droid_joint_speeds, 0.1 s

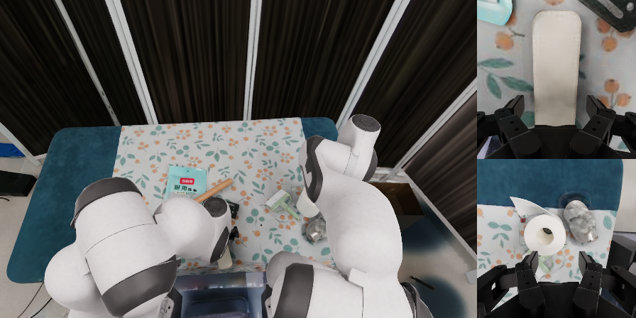R joints -24 -33 5 -157 3 124 16, 332 -366 256, 0 0 -100, -99 -13 0, 52. L joints 65 -9 -126 -166 -44 169 -78, 206 2 30, -1 -2 -100, 26 -97 2, 78. Camera -121 -33 1104, 55 -3 -83, -1 -100 3

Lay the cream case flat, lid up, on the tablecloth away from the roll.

[0.00, 0.00, 0.01, 0.00, 0.00, 0.00, 0.00, 0.39, 0.03, 0.01, -0.02, 0.00, 0.01, 0.01, 0.00, 0.08]
